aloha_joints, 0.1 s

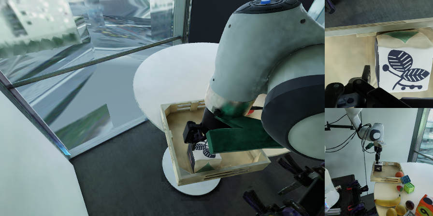R joints -6 6 31 -139 -4 144 57, 441 211 104, -2 0 -100, 49 87 -1, 87. Camera 322 446 498, 58 -39 -72, -55 -83 0
[-0.097, 0.102, 0.534, -2.431, -0.077, 2.515, 1.001, 1.00]

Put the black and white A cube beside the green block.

[-0.099, 0.101, 0.529, -2.431, -0.086, 2.528, 1.011, 1.00]
